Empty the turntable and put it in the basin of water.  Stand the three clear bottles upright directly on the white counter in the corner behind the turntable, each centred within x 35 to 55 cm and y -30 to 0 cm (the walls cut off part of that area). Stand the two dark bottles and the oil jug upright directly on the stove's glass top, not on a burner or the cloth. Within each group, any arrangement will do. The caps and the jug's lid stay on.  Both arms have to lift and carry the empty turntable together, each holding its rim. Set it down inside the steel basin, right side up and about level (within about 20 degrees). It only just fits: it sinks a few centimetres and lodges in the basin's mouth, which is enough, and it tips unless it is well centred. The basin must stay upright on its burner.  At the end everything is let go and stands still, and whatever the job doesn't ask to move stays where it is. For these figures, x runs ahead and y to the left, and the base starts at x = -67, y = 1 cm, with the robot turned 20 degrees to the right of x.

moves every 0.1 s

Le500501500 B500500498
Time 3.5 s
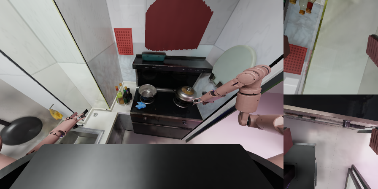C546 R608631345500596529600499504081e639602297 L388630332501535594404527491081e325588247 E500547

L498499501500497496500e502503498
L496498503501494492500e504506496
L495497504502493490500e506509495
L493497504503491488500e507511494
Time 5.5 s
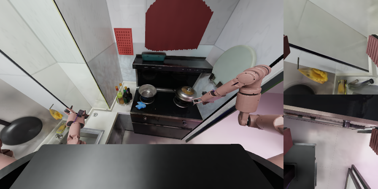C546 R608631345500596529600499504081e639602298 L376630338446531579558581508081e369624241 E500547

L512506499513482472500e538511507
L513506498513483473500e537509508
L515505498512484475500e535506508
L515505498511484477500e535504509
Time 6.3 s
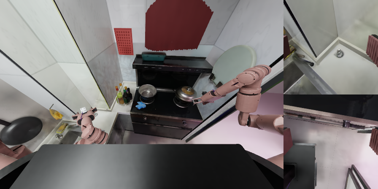C546 R608631345500596529600499504081e639602297 L387634336440548564578518560081e397629248 E500547

L512501499506491487500e519499505
L511501499505493490500e514499503
L508501500503495493500e510499503
L504500500502497496500e506499501
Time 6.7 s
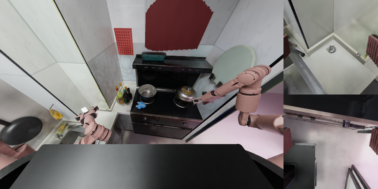C546 R608631345500596529600499504081e639602297 L392635336440552561572502569081e404628250 E500547

Le502500500
hold
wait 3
B505500495
B510500490
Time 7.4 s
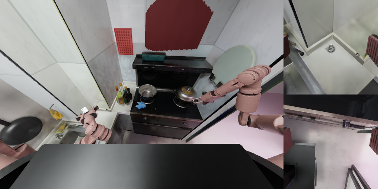C546 R608631345500596529600499504081e640602297 L392635336440552561572501570081e404628250 E500547

B515500486
B518500483
B520500482
B520500481
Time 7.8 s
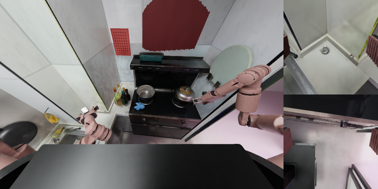C546 R609631344500596529600499504081e640602297 L393634336440552561572501570081e405628250 E500547

B520500481
B520500481
B519500481
B519500481
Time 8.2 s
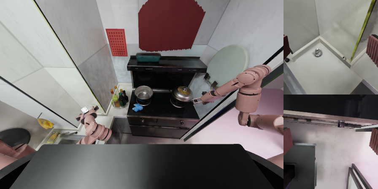C546 R610629348500596529600499504081e641600301 L394633338440552561571501570081e406626252 E500547

B519500481
B520499482
B520499482
B520499482
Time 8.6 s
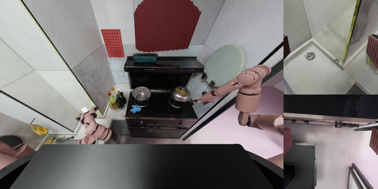C546 R609629346500596529600499504081e640600299 L393633336440552561571501570081e406627250 E500547

B520499481
B520500481
B519500481
B519500481
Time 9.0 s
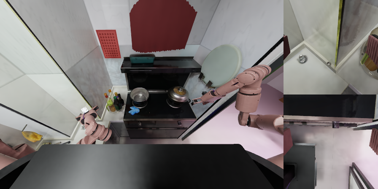C546 R612629346500596529600499504081e643600299 L396633338440552561572501570081e408627251 E500547

B519499481
B520499482
B520499482
B520499482
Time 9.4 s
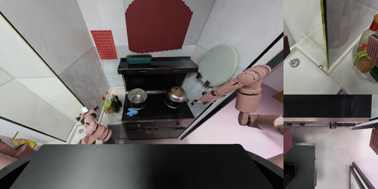C547 R610629345499596529600499505081e642600299 L394633333439552560571501571081e407627247 E500547

B520500481
B520500481
B520500481
B520499481
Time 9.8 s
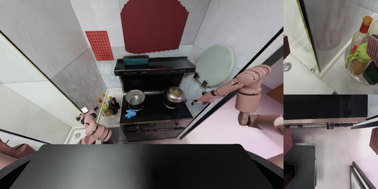C545 R605629349500596529600499503081e636600301 L389632343441552562572501569081e400626256 E500547

B519499481
B519499481
B519500482
B520500482
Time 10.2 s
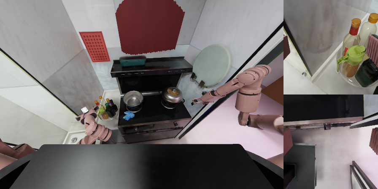C547 R609634341500596529600499504081e641605294 L393638332440552561571501570081e406631246 E500547

B520500482
B520500481
B520499481
B520499481
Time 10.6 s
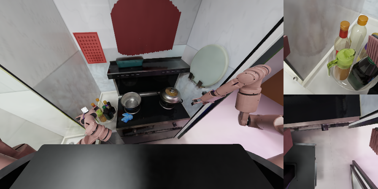C547 R607630344500596529600499503081e638601296 L391634336441552561572501569081e403627250 E500547

B520499481
B520500481
B520500481
B519500481
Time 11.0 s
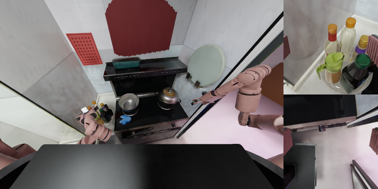C546 R609628344500596529600499503081e640599296 L393632336441552561572501569081e405625250 E500547

B519500482
B519500482
B520500481
B515500486
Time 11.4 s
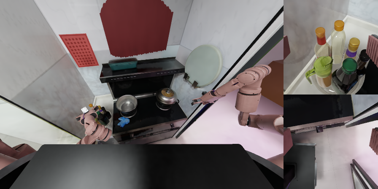C547 R611633345500596529600499504081e642604298 L395637337440552561572501570081e407630250 E500547

B510500492
B505499495
hold
hold
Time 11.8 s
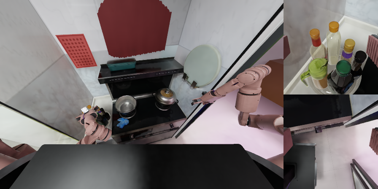C546 R607629343499596529600499506081e639600296 L391632329439552559570501571081e405626243 E500547

hold
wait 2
L499502502500502500500e495500498
L494506506501505502500e483501492
L489510509502508504500e469501485
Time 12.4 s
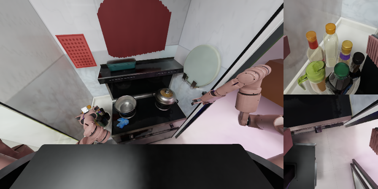C547 R610633345500596529600499504081e642604298 L394637337442551564574500567081e404631248 E500547

L488515511502512505500e456499480
L489520511501516505500e445495476
L492525507500519504500e438488473
L498527502499521502500e435481473
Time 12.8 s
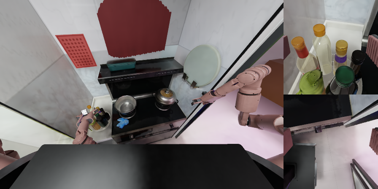C547 R610633345500596529600499504081e642604298 L391647343459546579589503545081e379627238 E500547

L503528495497521500500e438475476
L508528488495521499500e443471481
L511528482493520498500e449469485
L512524480493517497500e459471491
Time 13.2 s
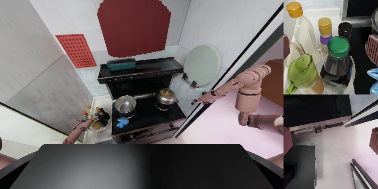C547 R610633345500596529600499504081e642604298 L395657339483552584598503518081e357617230 E500547

L511518482494513497500e470477495
L507511488496507499500e483486498
L501503495e495496500
hold
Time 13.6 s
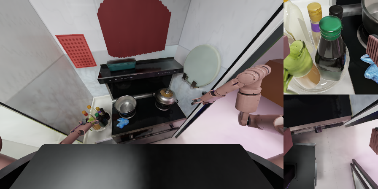C547 R610633345500596529600499504081e642604298 L397662334494557582600501506081e349611230 E500547

hold
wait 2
L502509513e500504512
L501526537e502512533
L497525546e503511537
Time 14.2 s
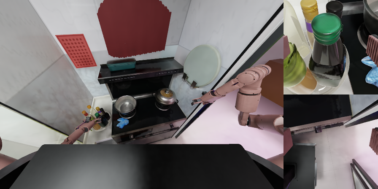C547 R610633345500596529600499504081e642604298 L398669343495558582600501506081e349614236 E500547

L496509526e501505519
L498500507
hold
hold
hold
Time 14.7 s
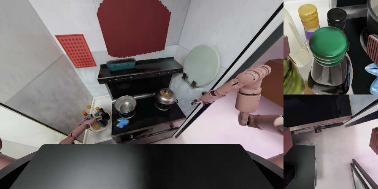C546 R608624348499596529600499505081e640595302 L394661348493556582600501508081e348606241 E500547

L500500500500500500460
L500500500500500500460
L500500500500500500460
L500500500500500500460
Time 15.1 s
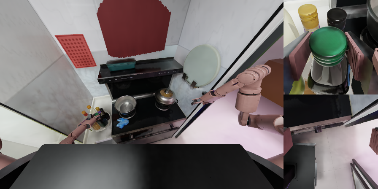C546 R608624348499596529600499505081e640595302 L394661348493556582600501508035e348606241 E500547

L500500500500500500463
L500500500500500500467
L500500500500500500467
L500500500500500500467
L500494500
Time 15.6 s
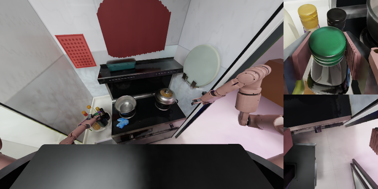C546 R608624348499596529600499505081e640595302 L394661348493557582600501508034e348606241 E500547

L500488500
L501486500
L501485500
L501485500
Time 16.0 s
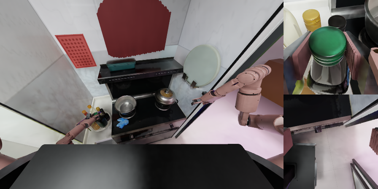C546 R608624348499596529600499505081e640595302 L394657347493558581600501507034e348606241 E500547

L500487500
L500488500
L500487500
L501485501
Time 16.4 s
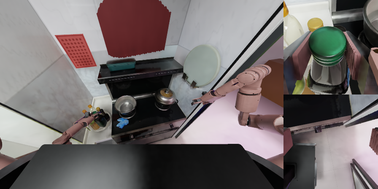C546 R608624348499596529600499505081e640595302 L394652347493558581600501507034e347605241 E500547

L501485501
L500485501
L500488500
L501494500
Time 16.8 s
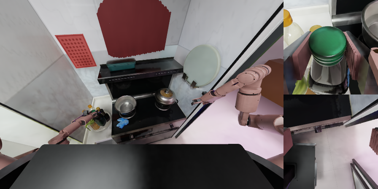C546 R608624348499596529600499505081e640595302 L394647347493558581600501507034e347606242 E500547

L501498500
hold
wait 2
L510501499500502500490e504503499
L536505492498509500490e516511496
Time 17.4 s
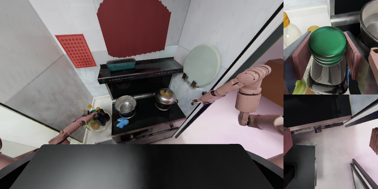C546 R608624348499596529600499505081e640595302 L395646347494558581600502506034e348606242 E500547

L564506486498515499490e528518493
L580502484500517498490e537521493
L576494485501517499490e536519495
L552492490502511499490e525512498
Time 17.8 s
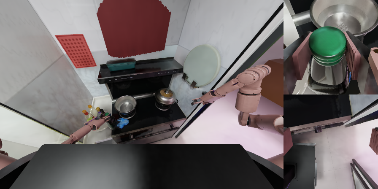C546 R608624348499596529600499505081e640595302 L428647340516559579598501480034e362614239 E500547

L520496496501504499490e509504499
L504499500
hold
hold
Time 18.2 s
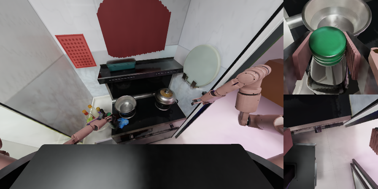C546 R608624348499596529600499505081e640595302 L431646340518558579597501477034e364615240 E500547

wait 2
L505501500500501500490e502501502
L518506502500505500490e506504507
L536511505500509501490e511507515
L551515506500512501490e517509524
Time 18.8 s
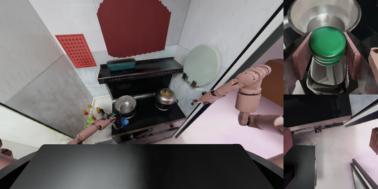C546 R608624348499596529600499505081e640595302 L442650341525559577595502468034e368617244 E500547

L564517508500516501490e521510531
L572519510500518500490e525509536
L577519511500519501490e529507541
L579518512500520501490e533503546
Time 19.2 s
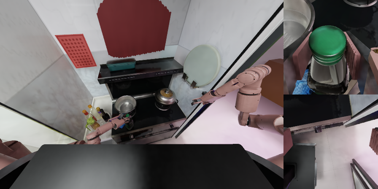C546 R604630342500596529600499502081e635601294 L470666342546560565580502440033e373626261 E500547

L578514514500519500490e535499548
L575511515500518500490e537494549
L571506517500517500490e538489548
L565499519501515500490e538484546
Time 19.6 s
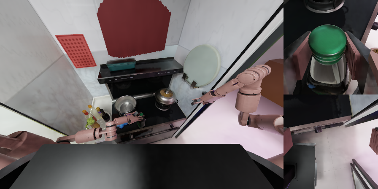C546 R604630342500596529600499502081e635601294 L500672347561561550562502421033e388623280 E500547

L558494520501513499490e537481542
L549490519500510499490e533478537
L544485520500508498490e531477533
L537484518501507498490e527478527
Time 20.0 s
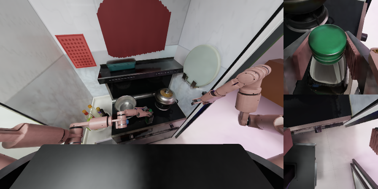C546 R604630342500596529600499502081e635601294 L521668355569560540550501413033e402615295 E500547

L529485515501504498490e522481520
L519488511500503499490e516485514
L512491507e510491508
L505496504e504496503
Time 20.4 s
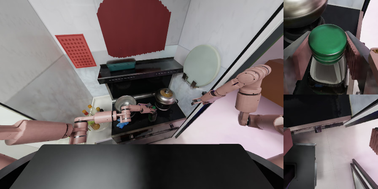C546 R604630342500596529600499502081e635601294 L528664359572559537546500411033e408610300 E500547

hold
hold
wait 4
L500506501e502502496
L500521502501499500490e507505491
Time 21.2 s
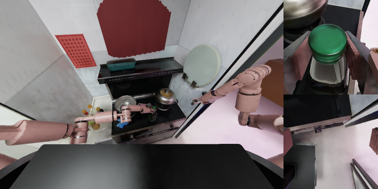C546 R604630342500596529600499502081e635601294 L528666359572558538546500411033e409610299 E500547

L500533500e510506487
L500530497499501500490e509504490
L500514497e504502495
L500502499
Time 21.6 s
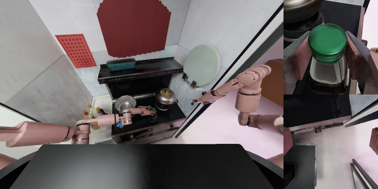C546 R604630342500596529600499502081e635601294 L529673359573557537546500411033e412611296 E500547

hold
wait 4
L499501500500500500526
L500501500500500500526
L500500500500500500523
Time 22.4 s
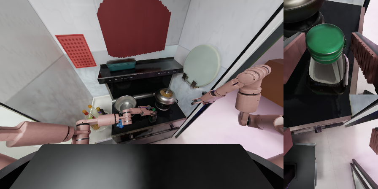C546 R604630342500596529600499502081e635601294 L529673359573557538546500411055e412611296 E500547

L499500500500500500506
hold
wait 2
L498494499
L496489498
